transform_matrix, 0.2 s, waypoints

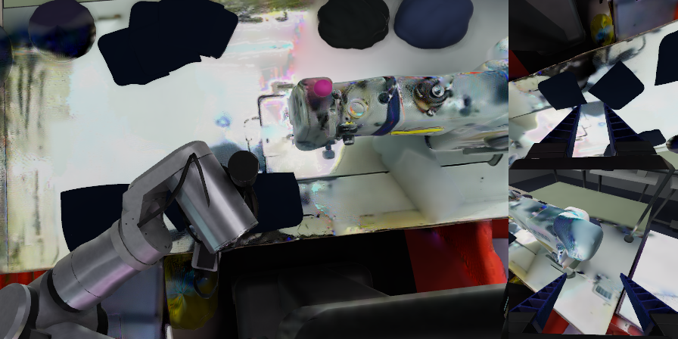R 260 -517 221, 73 39 -56, 50 -87 4, 103. L 219 213 101, -2 0 -100, 29 96 0, 46. Camera 169 186 841, 14 -6 -99, -11 -99 4
right matrix: 0.475 0.496 0.726 0.260 0.305 -0.867 0.393 -0.517 0.825 0.035 -0.564 0.221; gripper: 0.103
left matrix: -0.956 0.294 -0.016 0.219 0.294 0.956 0.001 0.213 0.016 -0.003 -1.000 0.101; gripper: 0.046

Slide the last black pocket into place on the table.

left matrix: -0.836 0.547 -0.035 0.219 0.547 0.837 0.010 0.222 0.035 -0.010 -0.999 0.090
